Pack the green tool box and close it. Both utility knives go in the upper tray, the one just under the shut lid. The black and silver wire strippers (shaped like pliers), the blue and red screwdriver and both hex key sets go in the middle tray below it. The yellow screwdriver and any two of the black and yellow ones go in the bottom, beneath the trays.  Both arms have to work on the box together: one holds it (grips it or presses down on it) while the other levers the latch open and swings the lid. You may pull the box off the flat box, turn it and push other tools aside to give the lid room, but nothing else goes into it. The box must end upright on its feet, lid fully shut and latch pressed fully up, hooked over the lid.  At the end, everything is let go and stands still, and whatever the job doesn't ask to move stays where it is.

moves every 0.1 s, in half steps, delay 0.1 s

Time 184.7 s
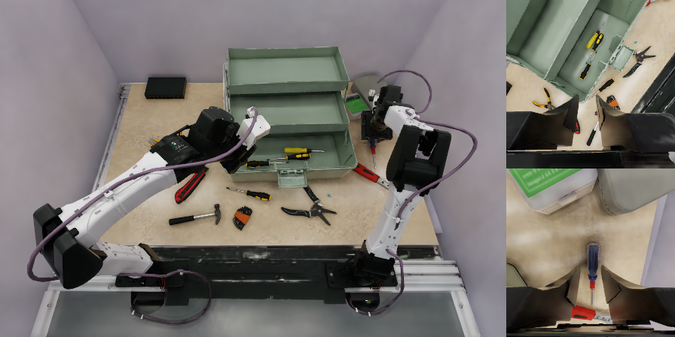C561 R611707395519589541598485489036 L491657349554567551558514420037

R503502499498500499472
R503502499498500499481
R501502498498500499481
R501502498498500499481
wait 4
R499470496
R497436490
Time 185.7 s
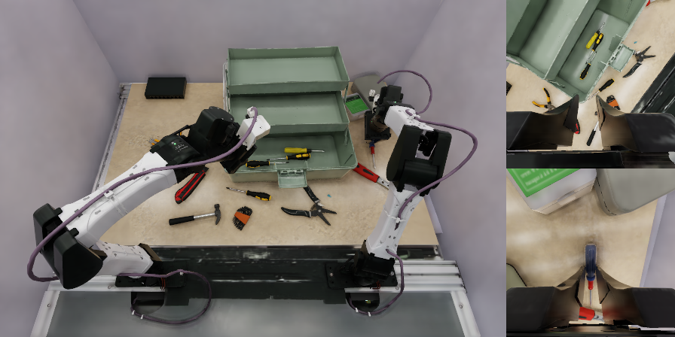C561 R611707395519589541598485489021 L491657349554567551558514420037

R481392481500492500490
R468352476503484499490
R448310472508474496490
R430274470514466496490
R416260467518460498490
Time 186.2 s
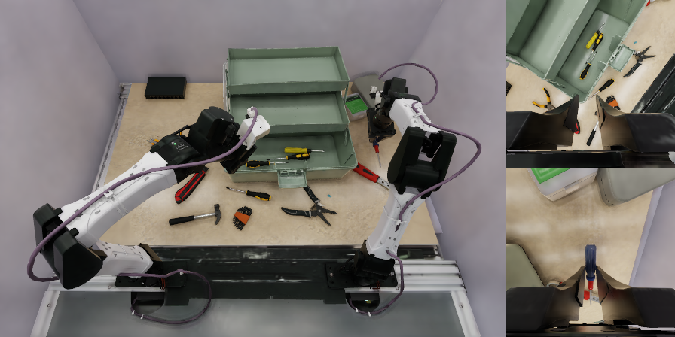C561 R609691390517592537599484496021 L491657349554567551558514420037

R404270459513456498490
R395292449508452501490
R389312441503450499490
R368342440503434499490
R351362440503418497490
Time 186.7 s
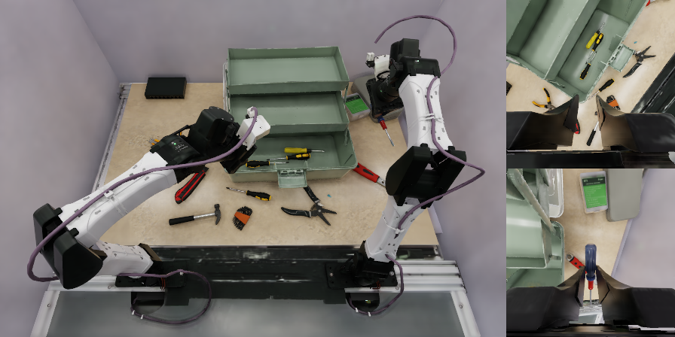C561 R595658389509588546596481519021 L491657349554567551558514420037

R336414454506404496490
R331448467508396494490
R330488496514398496490
R330508520518402498490
R344518541523414500490
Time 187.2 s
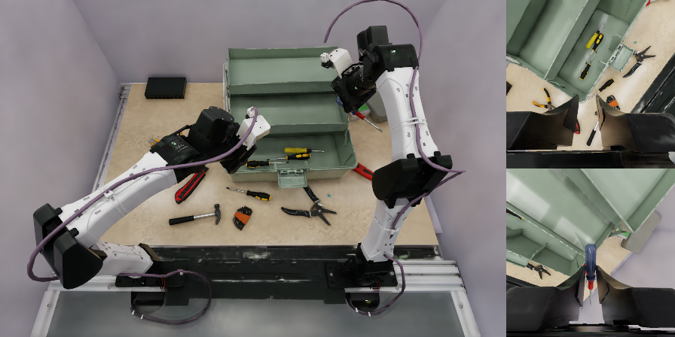C561 R566650386485589544571478568021 L491657349554567551558514420037

R355522560527422503490
R382530561522438503490
R403532553518450504490
R433506534517468506490
R454478518516478508490
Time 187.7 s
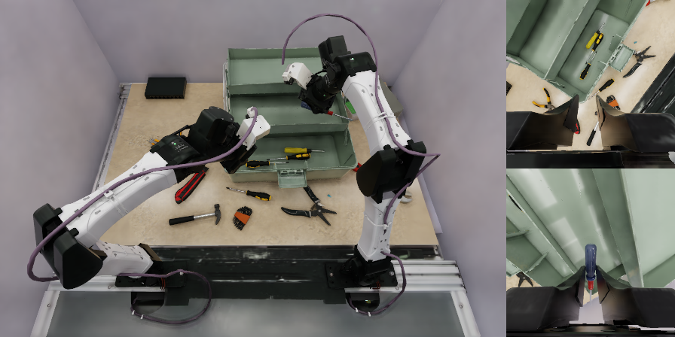C561 R546661394470587539539474588021 L491657349554567551558514420037

R466462507516486510490
R472462503514490509490
R472464503512492508490
R472464501512494508490
R475466500510494508490
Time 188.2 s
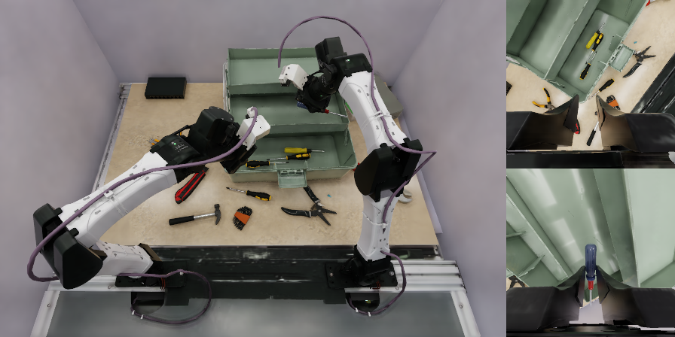C561 R544661396468586539534472590021 L491657349554567551558514420037

R481468500510496508490
R490470499509498505490
R499472497507500504490
R503476497
R504486495
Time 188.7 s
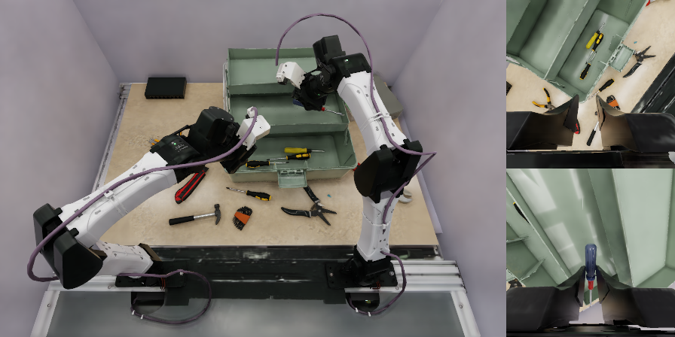C561 R541658397463583542532469589021 L491657349554567551558514420037

R503498497
R504506499
R504508499
R504506499
R504506499
R504506499
R504506499
R502506501
R502506501
R500506500
R500506500
R500506500
R502506501
R501522504
R499540508
R495560513
R494570517
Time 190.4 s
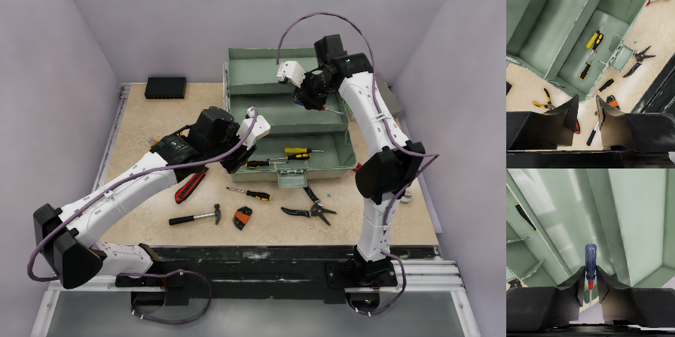C561 R541659396463583542532469590021 L491657349554567551558514420037

R493556521
R492544525508500501490
R492534523510500501490
R493532521508500501490
R497518516508500501490
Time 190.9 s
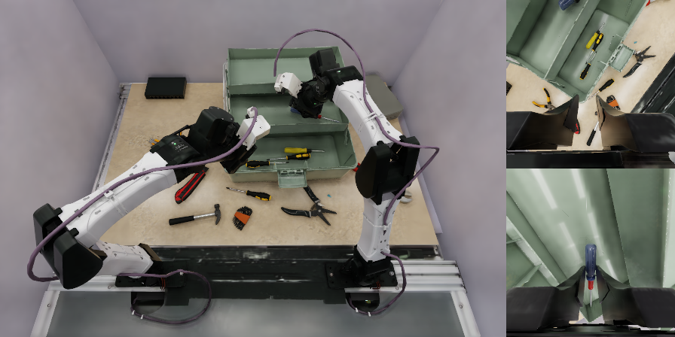C561 R540670398464584540532471590021 L491657349554567551558514420037

R497506514506500500490
R497504509
R498504506
R498504506
R498504506
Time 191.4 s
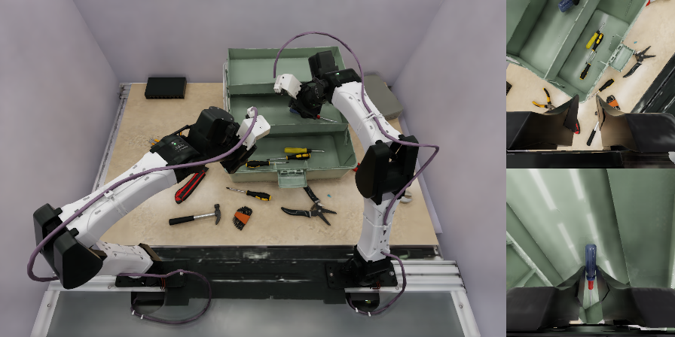C561 R540671399463583542533470590021 L491657349554567551558514420037

R499504504
R499506502
R501506498
R501504498
hold
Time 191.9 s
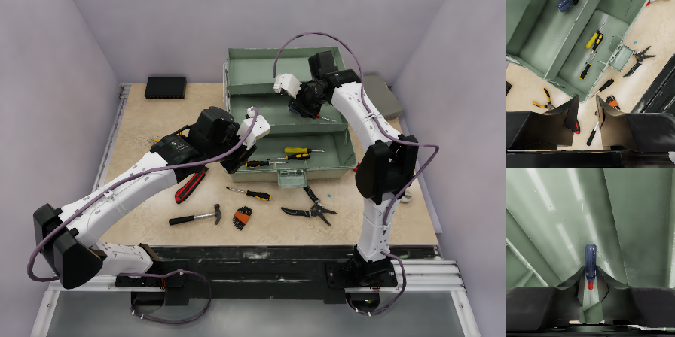C561 R540672400463583543533469589021 L491657349554567551558514420037

hold
hold
R499500497500500500514 L475494492496492499500
R499500497500500500514 L449490482494484500500
R501476492500500500513 L410482467489472501500
R505452487 L375478457485460499500
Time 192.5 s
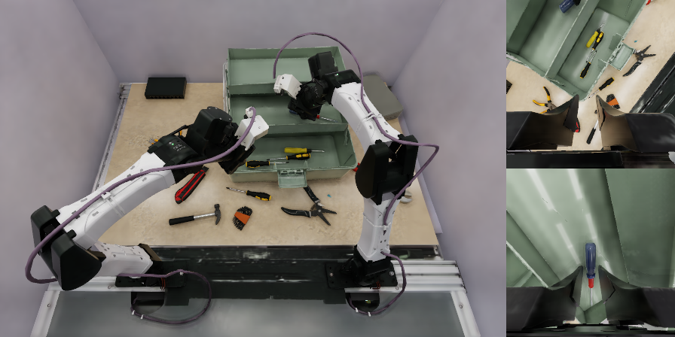C561 R540672400464583543533468589032 L489656348554567551559513421037

R507416479 L366490452482454502500
R511384474 L371506449477456505500
R516374467 L400524457477464507500
R522390455 L419534466476470509500
R528434438486502497540 L447536475480478508500
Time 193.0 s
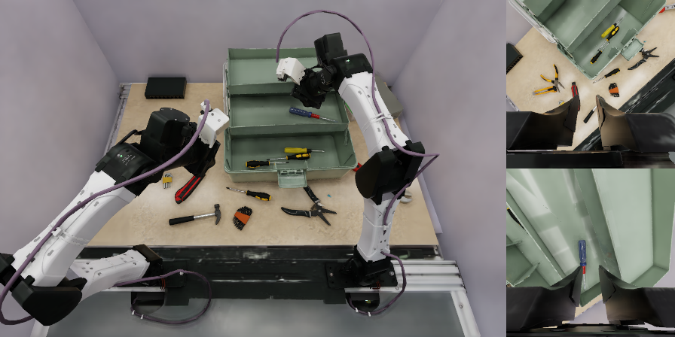C561 R540653399462579548533463587032 L468647341544567559575509434037

R531476428478502497540 L468534483483484507500
R532522414471504498540 L481530489488488504500
R533524405474504502523 L486526493490490503500
R531522390481506506518 L487524495492492504500
R527510391490508511508 L487522495492492504500
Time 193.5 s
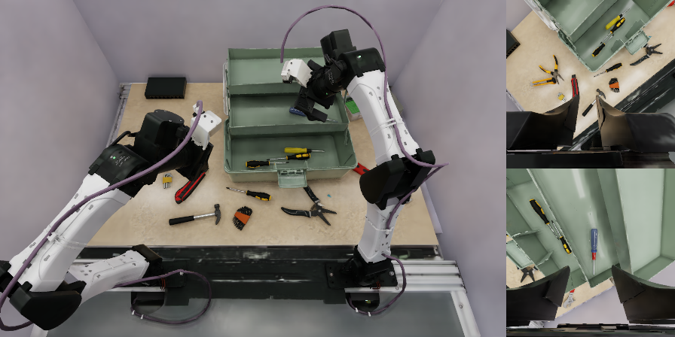C561 R544651386465585539532472590088 L465649339541571558578507438037

R525522390491510514500 L487520495494492504500
R522532393492510516500 L491512497497494501500
R521552389487512519500 L496506499
R521564383485514520500
R518574381487516521500 L501496503
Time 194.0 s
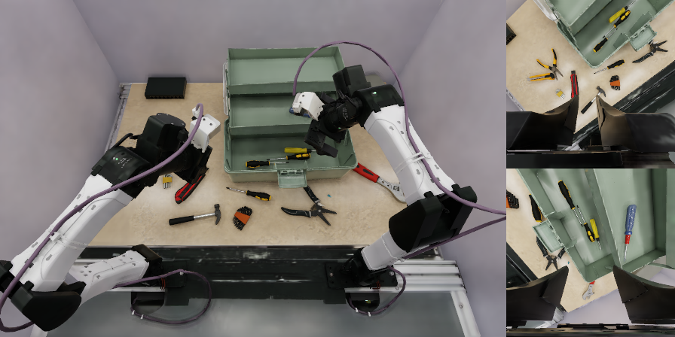C561 R549659361463587533537481591091 L463652338537573557580506440037

R513578382490516524500 L501496503
R508586391493516525500 L501496503
R503592399495516528500 L501496503
R497590416497516527500 L501496503
R493588428497516527500 L501496503
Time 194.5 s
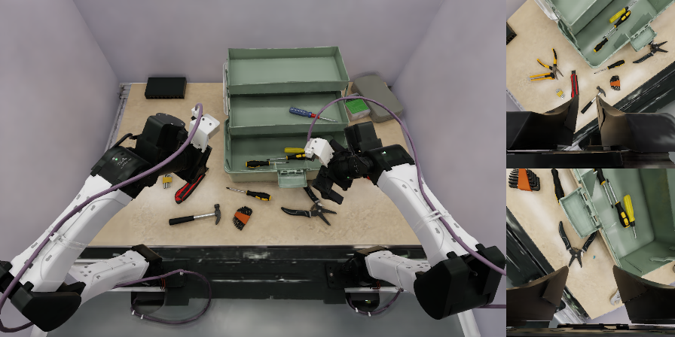C561 R554677334458586530545491589091 L463652338537573557580506441037

R490568450498514525500 L501496503
R488554462499512523500 L501496503
R488526485499508516500 L501496503
R489510496498506512500 L502496501
R490500503497504509500 L502496501
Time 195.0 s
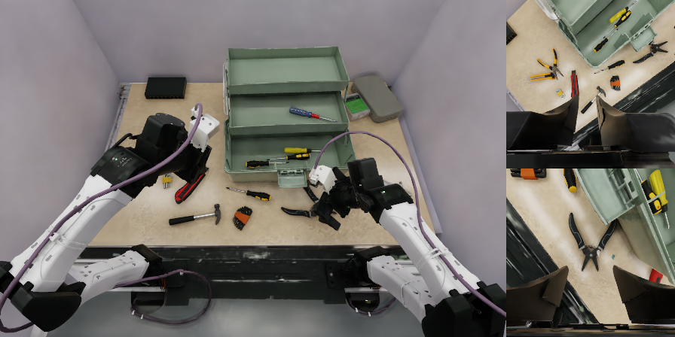C561 R554690324452581533551495586091 L463652338537573557580506441037

R493500502495504509500 L502496501
R494502498496502507500 L503498503
R495504496494502506500
R497504497494502504500
R499504497494502504500
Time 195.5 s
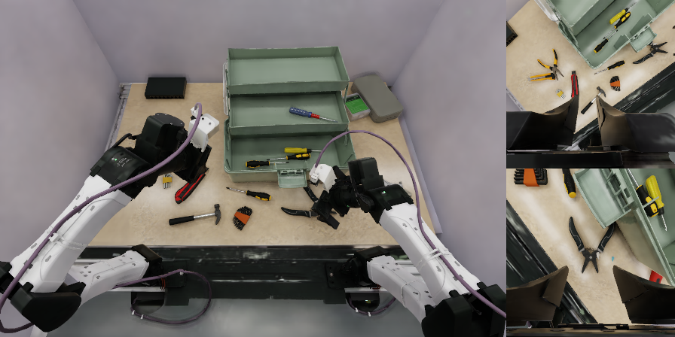C561 R553689324450580534552496585091 L463652338537573558580506441037

R499504497
hold
hold
hold
hold
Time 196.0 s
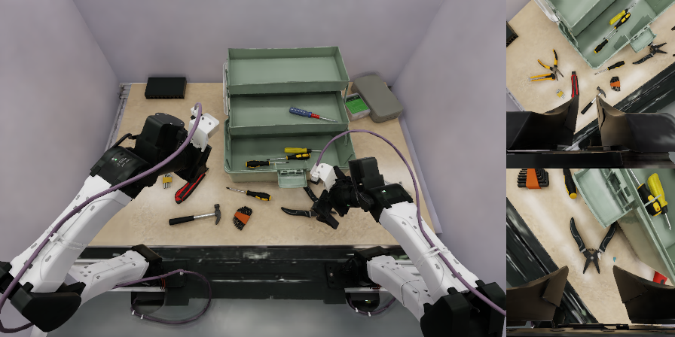C561 R552690324449580533553499585091 L463652339537572558580506441037

R499526504
R495550509501502498500
R492568512
R490568518
R489546526509502499500
R492532529511502499500
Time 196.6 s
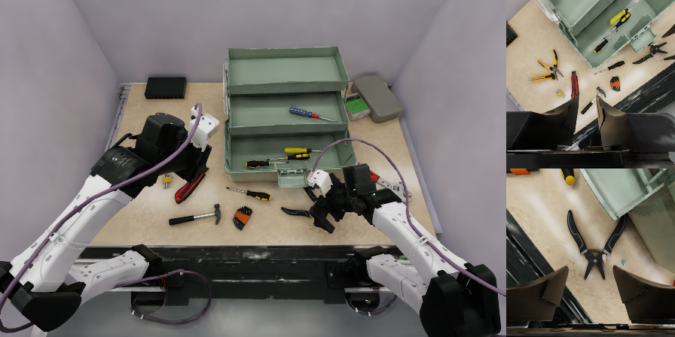C561 R552701323450581529554503584091 L463652339537573558580506441037

R494520530513502498500
R493520525511502498500
R494522517510502497500
R495524515508502496500
R499516515508502496500
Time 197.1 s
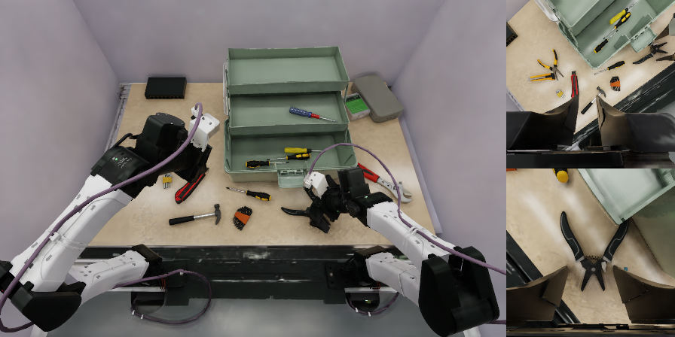C561 R550707325449580532555502584091 L463652339537573558580506441037

R499506515506500496500
R501502511506500496500
R502500507504500495500
R502500505
R503500503
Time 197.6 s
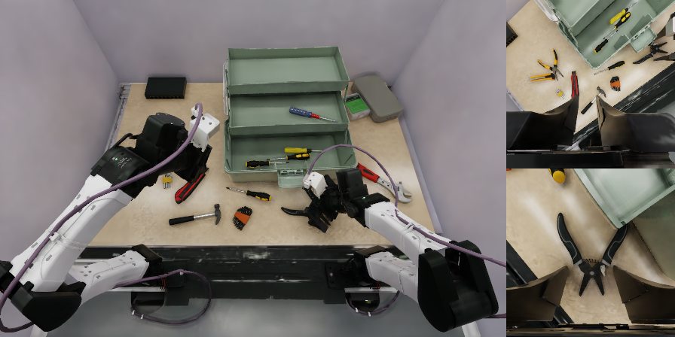C561 R550708327449579533555501583091 L463652339537573558580506441037

R503500503503500497460
R503500503503500497460
R503500503503500499460
R500500500501500498460
R500500500500500500460
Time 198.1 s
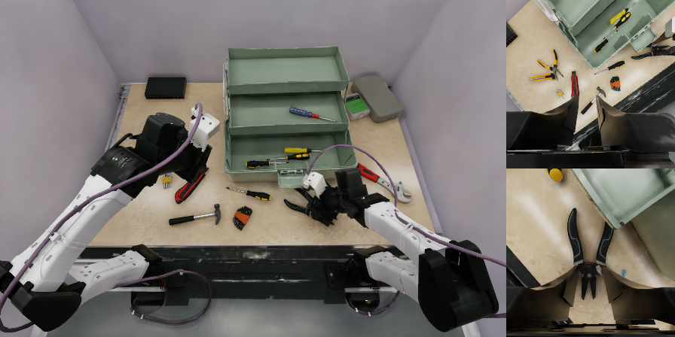C561 R550708327451580534555499583044 L463652339537573558580506441037

R501500498500500500462
R501500498500500500463
R501500498500500500463
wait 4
R504478493500498500490
R509454486
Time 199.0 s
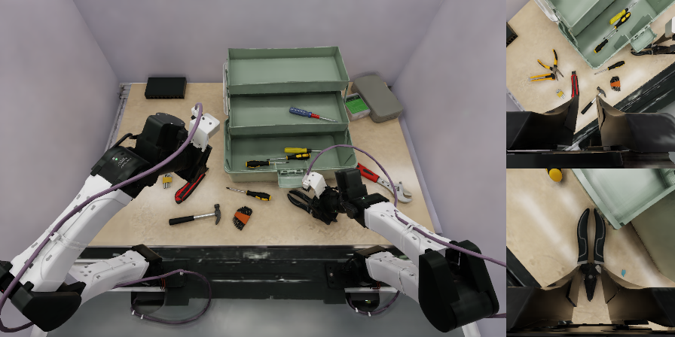C561 R551708327451580534555498583039 L463652339537573558580506441037

R517444476500472500490
R519436477503446499490
R516438478504428501490
R509444469501418503490
R499436466498434506490
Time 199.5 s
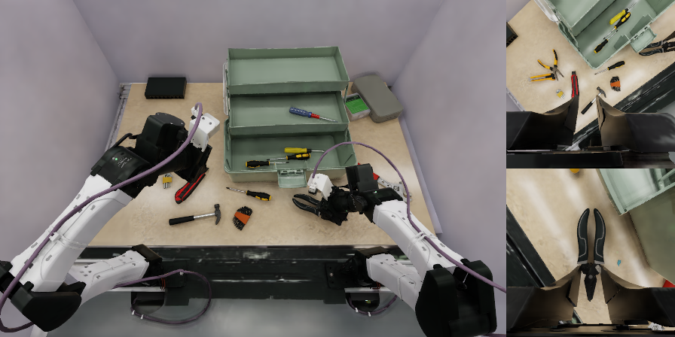C561 R556700323448582523535497593039 L463652339537573558580506441037

R494420468497454508490
R490404480501472509490
R488396485501484511490
R488390485499490510490
R488388485496494511490
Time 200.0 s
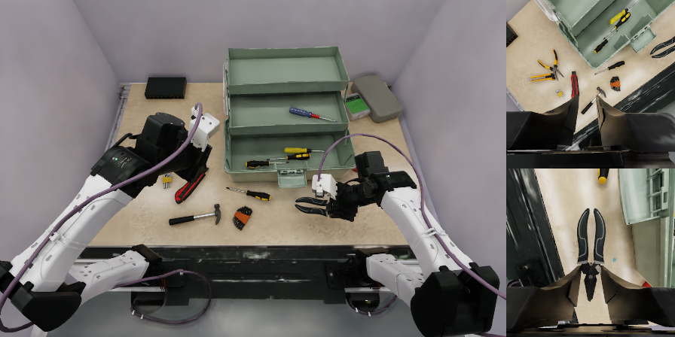C561 R556688321446583513518496598039 L463652339537573558580506441037

R479372499497498509490
R471358516497500508490
R446380558499506502490
R426416593498514495490
R415454617498520489490
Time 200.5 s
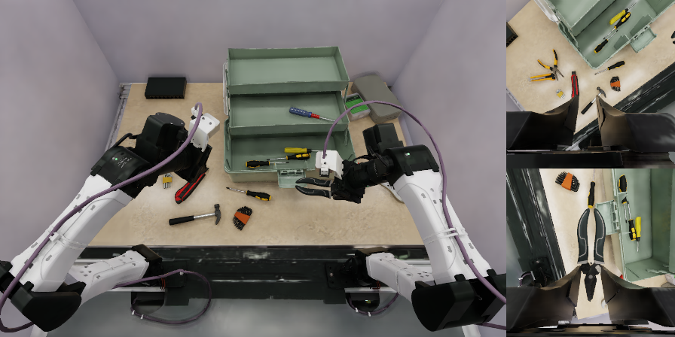C561 R552665327445582516516491598039 L463652339537573558580506441037

R417466643505528485490
R421458663517534487490
R421450669524536491490
R418448671527536496490
R417448668530536500490
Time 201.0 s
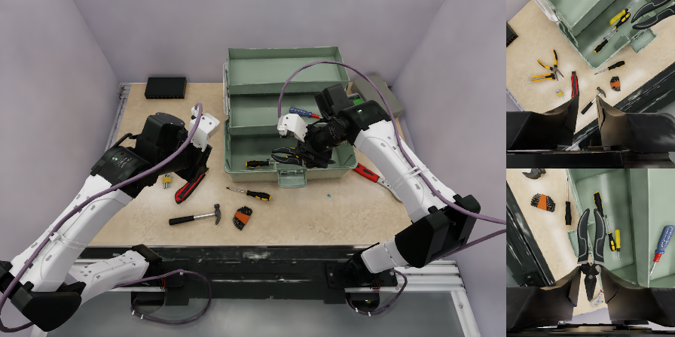C561 R536661351456587521525489596039 L463652339537573558580506441037

R423452657528534503490
R427454644528532503490
R443456618524526504490
R453458598521522505490
R472464562516516503490
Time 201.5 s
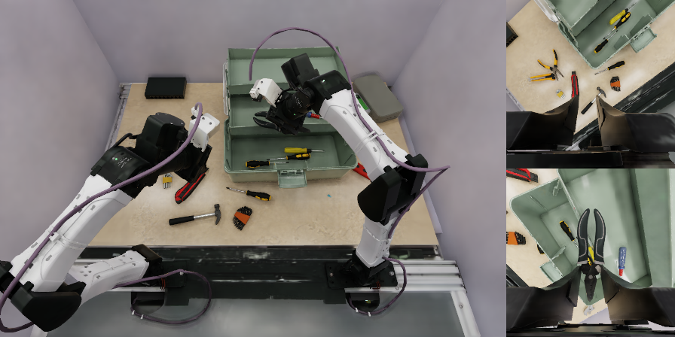C561 R522657377463585538540478589039 L463652339537573558580506441037

R488470534511510504490
R495476515508506503490
R497478509508504503490
R496476511507504504490
R494476511507502504490
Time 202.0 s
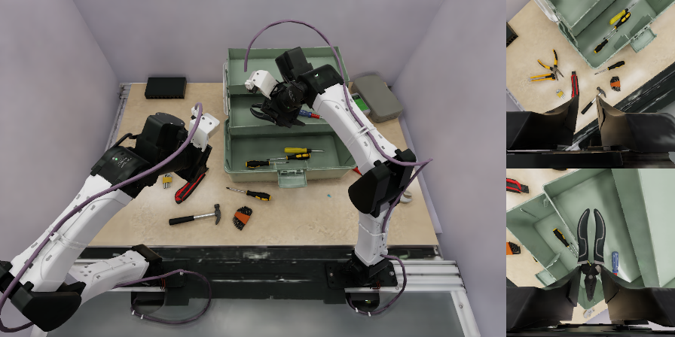C561 R520656382464584541543476587039 L463652339537573558580506441037

R494476511507502504490
R495484509508502503490
R496496505
R497500503
R497500503
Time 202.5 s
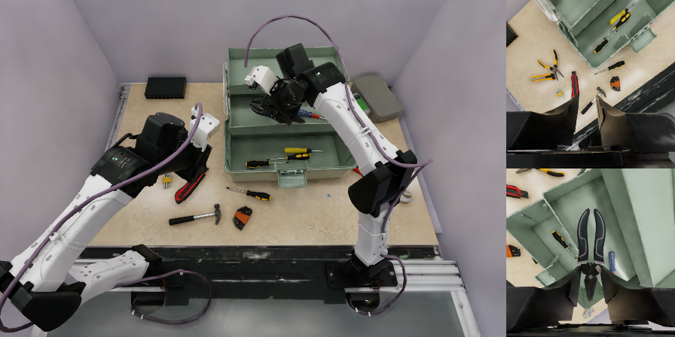C561 R519653382464582544545474585039 L463652339537573558580506441037

R499500504
R499502504
R499502504
hold
R503504499
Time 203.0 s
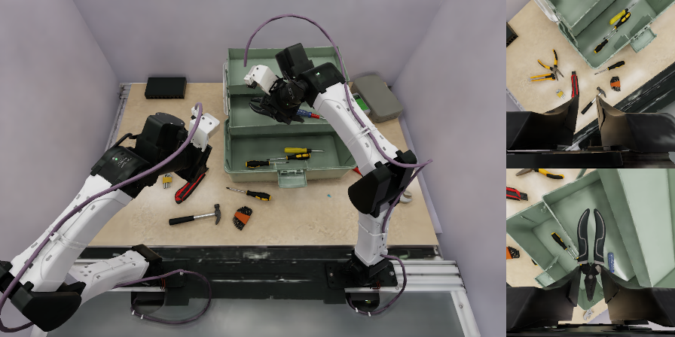C561 R519653383463581546545473585039 L463652339537573558580506441037

R503504499
R503504497
hold
hold
R501496498
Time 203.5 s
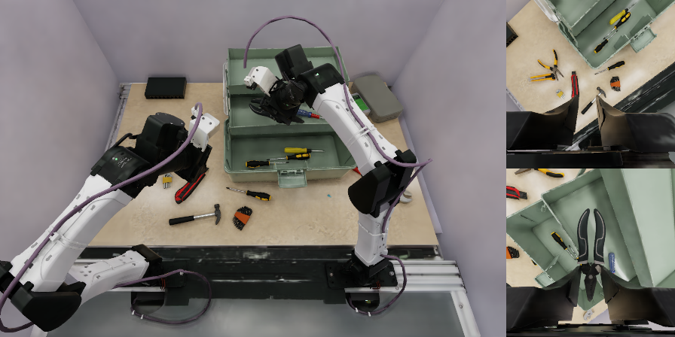C561 R519654383464582545545473585039 L463652339537573558580506441037

R500494500
R500494500
R501506511
R500520523
R500532538
R498548548
R496564554
R501570559
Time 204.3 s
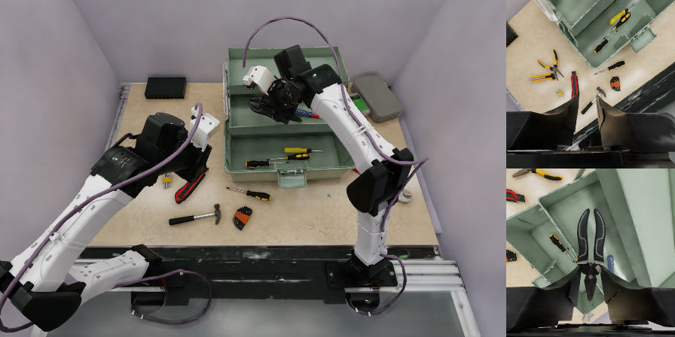C561 R518656386463581546545472585039 L463652339537573558580506441037

R503564558
R503556554
R499544546
R497534539
R498520529
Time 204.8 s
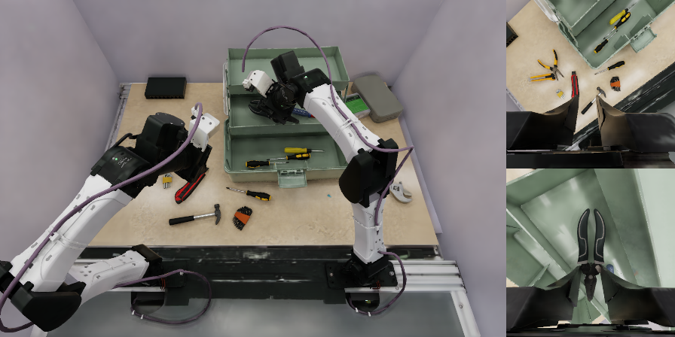C561 R518667393466582545546473585038 L463652339537573558580506441037

R499510523
R500502519
R500502517
R501504515
R501504515
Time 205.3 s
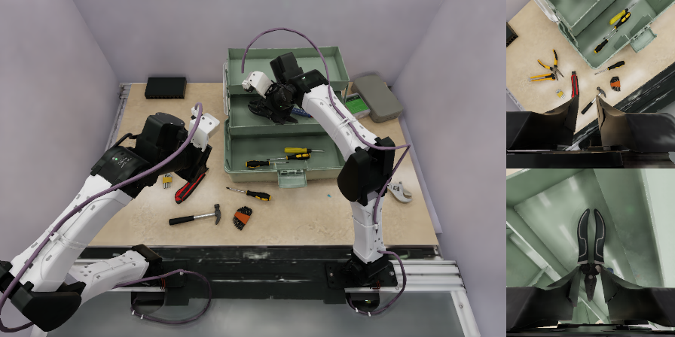C561 R517668395465582545546473585038 L463652339537573558580506441037

R501502515
R501500511
R498498506
R496496499
R496496499
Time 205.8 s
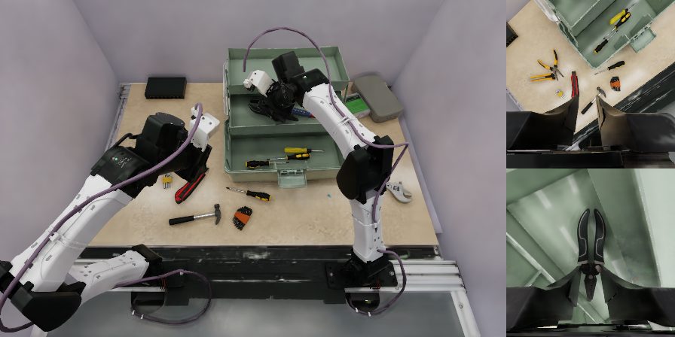C561 R518669397464582545545473585038 L463652339537573558580506441037

R498496499
hold
hold
hold
R499502496
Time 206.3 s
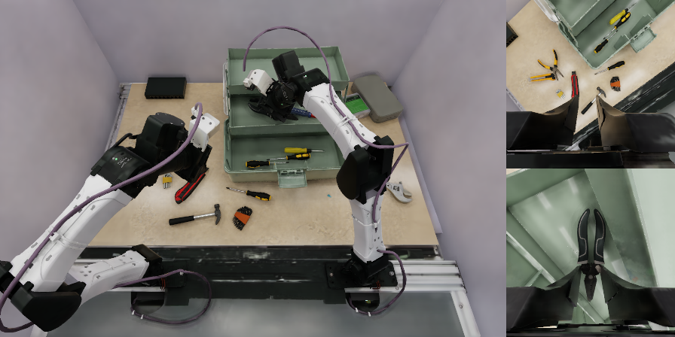C561 R518669397464581545545473585038 L463652339537573558580506441037

R499502497
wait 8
R501502498498500499536 L516524484501498498525
R503502499498500499536 L533550471503494497525
R502484482498500499534 L557590450506490496517
R505468461 L570618437507482492500
R508444435 L576624439514474484500
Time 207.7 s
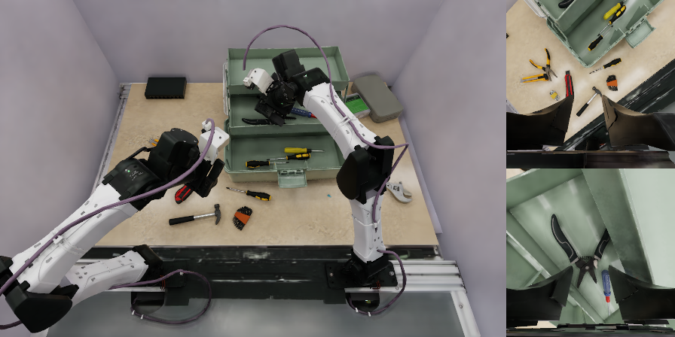C561 R518668397463581546545472585072 L471663330538573557578508438061

R513416413 L579618449519468475500
R526398388498504499500 L574600462522464467500
R538400371497510501500 L571584472522464461500
R571426355491520501500 L560562487519466462500
R596448349489530502500 L548548491516470465500
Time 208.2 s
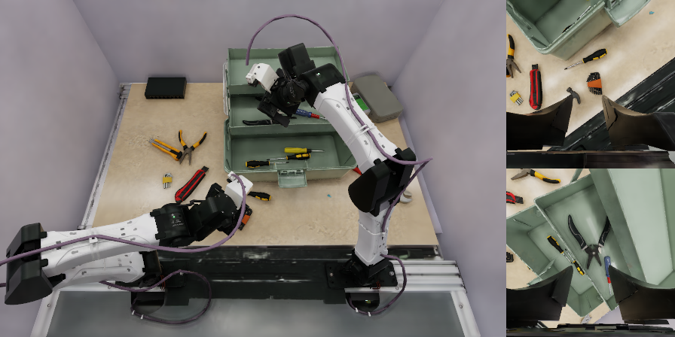C561 R521650382461578548547472584072 L484687317539565565582506444061

R615470349486538504500 L528520503514476473500
R623478352485544506500 L514504509509480480500
R631490359486554510500 L501498511506486487500
R637504365483562511500 L494504506503488492500
R633534389483568513500 L490510503501492496500
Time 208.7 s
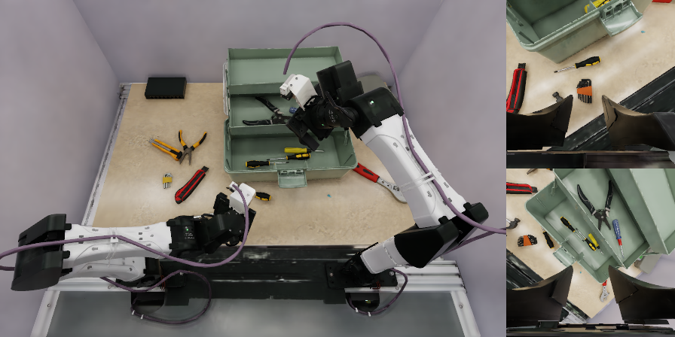C561 R539642357466577553564477574072 L489688317541557571587499450061

R625552414483568513500 L489514501500494500500
R600566450482560511500 L489514501
R576568475484552509500 L492510499
R542550493489534507500 L496506499
R522536497492520504500 L498504499
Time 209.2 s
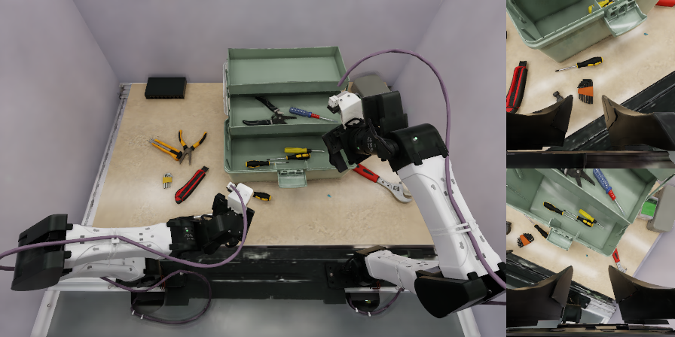C561 R559648344479579558587488548072 L488689318539556573588499453061

R511516498497512501500
R508512496498508499500
R510514495498506499500
R510514495498506499500
R510514495497506497500
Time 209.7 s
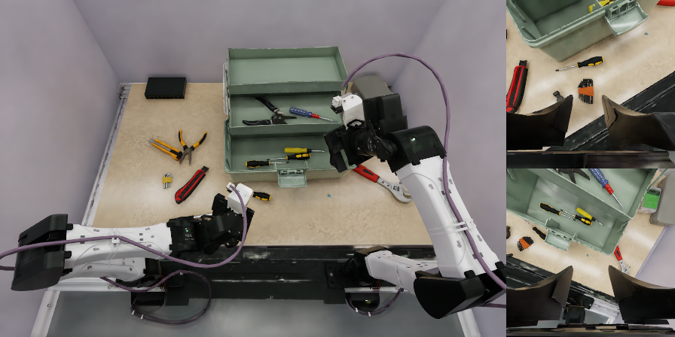C561 R559650344480579558589490544072 L488689318539556573588499453061

R508508496
R505504498
R501504498
R501504498
R499504497
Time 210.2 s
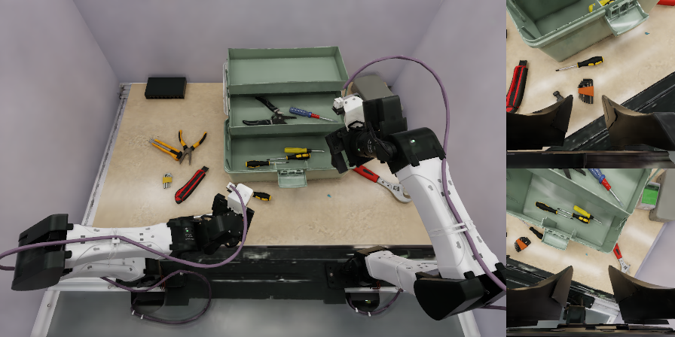C561 R561651344483580558591490541072 L488689318539557573588499453061

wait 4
L502524505
L504548514
L504568518
L509568524501500498500
L517542523503500491500
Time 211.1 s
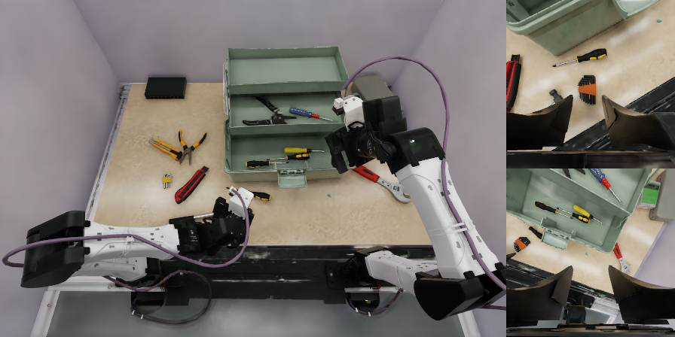C561 R561651344483580558591489541072 L487699318537559572588502453061

L524522521505500487500
L525510519505502487500
L523508519504502489500
L518512517503502492500
L514516515502502494500
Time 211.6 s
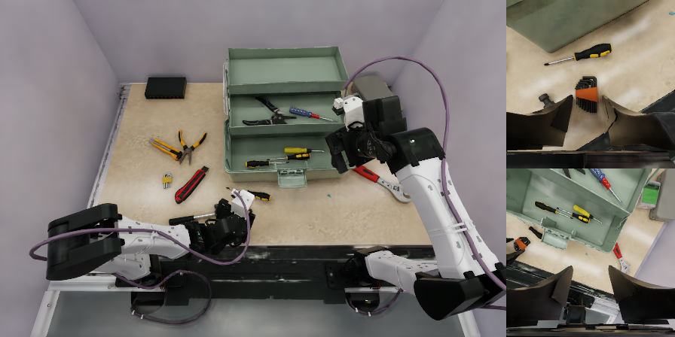C561 R561651344483580558591489541072 L488706321538558572589500454061

L511508512
L508502509
L499504504
L497504503
L497504503
